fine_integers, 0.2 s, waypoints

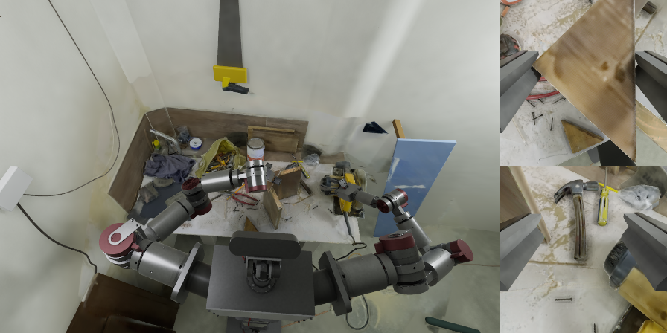R 501 -333 224, 62 44 -65, 57 -82 0, 59. L 455 -27 328, 37 -18 -91, -43 -90 0, 67. Camera -183 17 1441, 53 4 -85, 6 -100 -1
50103,-33348,22355,-25218,-7959,-11612,5901,45495,-2689,32844,29078,-6570,6261,6734

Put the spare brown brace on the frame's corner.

50218,-33562,22170,-25280,-7894,-11635,6032,46251,-3654,31413,29468,-5704,6456,5258
